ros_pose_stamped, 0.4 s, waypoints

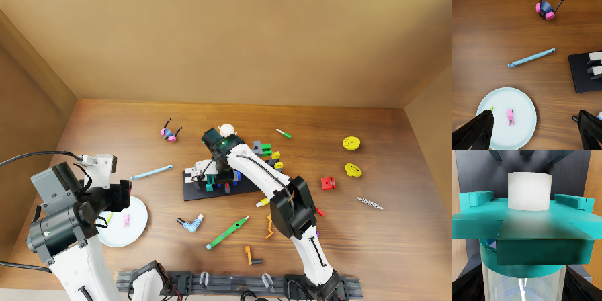R 363 70 71, 5 13 -99, 98 17 7, 58. L 224 338 312, 63 6 -77, 3 -100 -4, 70. Camera 12 40 895, 49 1 -87, 3 -100 0
right_pose: {position: {x: 0.3633, y: 0.0697, z: 0.0710}, orientation: {x: -0.640, y: -0.765, z: -0.067, w: 0.023}}
right_gripper: {position: 0.0578}
left_pose: {position: {x: 0.2236, y: 0.3377, z: 0.3119}, orientation: {x: -0.942, y: -0.008, z: -0.335, w: 0.027}}
left_gripper: {position: 0.0699}

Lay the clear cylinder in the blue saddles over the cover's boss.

right_pose: {position: {x: 0.3639, y: 0.0867, z: 0.0774}, orientation: {x: -0.637, y: -0.766, z: -0.081, w: 0.021}}
right_gripper: {position: 0.0464}
left_pose: {position: {x: 0.2236, y: 0.3377, z: 0.3119}, orientation: {x: -0.942, y: -0.008, z: -0.336, w: 0.026}}
left_gripper: {position: 0.0700}
